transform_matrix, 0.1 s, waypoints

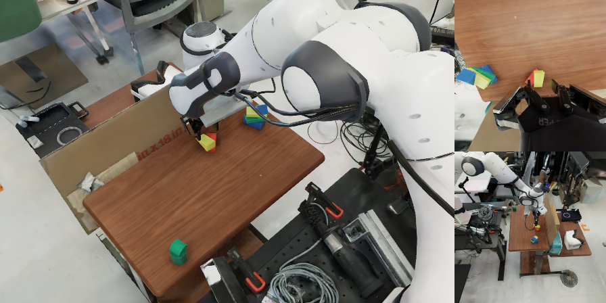R 674 -30 72, 0 0 -100, 6 100 0, 55. Camera 52 404 972, 47 -38 -79, -63 -77 0
matrix: -0.998 0.056 0.000 0.674 0.056 0.998 0.003 -0.030 0.000 0.003 -1.000 0.072; gripper: 0.055

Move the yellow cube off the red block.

matrix: -0.999 0.042 -0.006 0.674 0.042 0.999 0.001 -0.030 0.006 0.001 -1.000 0.072; gripper: 0.056
